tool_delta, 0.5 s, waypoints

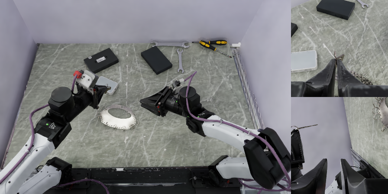R 17 764 433, -82 28 51, 22 96 -17, 18. L -137 698 454, 57 14 81, 82 -1 -57, 3. Camera 952, 2 86 51, 100 -3 0

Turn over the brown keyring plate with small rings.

R490528507459485466501 L491467467499498501497
